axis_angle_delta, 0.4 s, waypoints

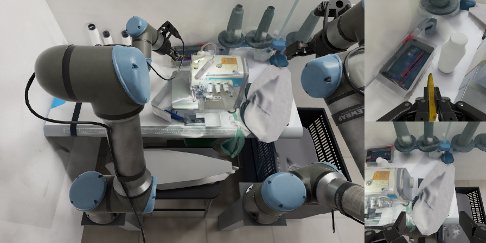R 378 -368 404, 47 -2 -88, -2 -100 1, 87. L 647 34 143, 36 -51 -78, -82 -57 0, 12. Camera -160 32 919, 50 -2 -87, 0 -100 2

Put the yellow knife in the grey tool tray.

left position: 13.2 -3.5 -4.1; rotation: -0.02 0.06 -1.00 0.9; gripper: 0.0
